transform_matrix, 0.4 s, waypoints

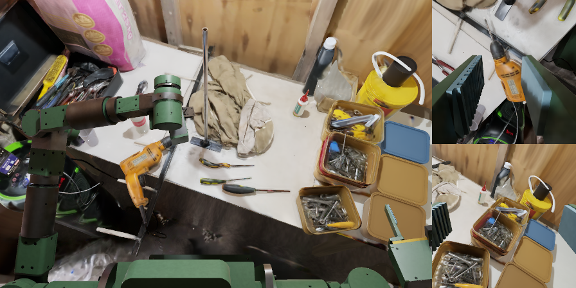R 181 -478 417, 94 -3 -35, 9 -94 32, 86. L 454 54 297, 24 6 -97, -94 -26 -24, 30. Camera 36 -49 1034, 43 -2 -90, 0 -100 2
right matrix: 0.337 0.093 0.937 0.181 0.331 -0.943 -0.025 -0.478 0.881 0.318 -0.349 0.417; gripper: 0.086
left matrix: 0.265 -0.935 0.235 0.454 -0.964 -0.257 0.062 0.054 0.003 -0.243 -0.970 0.297; gripper: 0.030

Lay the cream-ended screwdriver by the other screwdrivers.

right matrix: 0.338 0.093 0.937 0.181 0.331 -0.943 -0.026 -0.478 0.881 0.319 -0.349 0.418
left matrix: 0.880 -0.471 0.061 0.612 -0.473 -0.881 0.012 0.273 0.048 -0.040 -0.998 0.204
